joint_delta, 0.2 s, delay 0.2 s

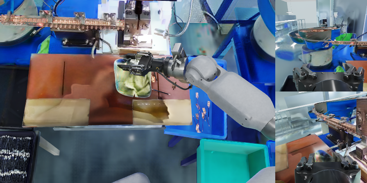R joints -24 17 -24 93 71 -7 -32, 571 -221 87, 59 73 -34, 73 -66 -15, 44. L joints 76 -45 -49 -122 -49 34 8, 534 307 158, 92 -29 -26, -31 -95 -1, 88. Camera 146 -63 866, 34 -20 -92, -37 -93 7

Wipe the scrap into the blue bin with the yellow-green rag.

R484457499448504546394493
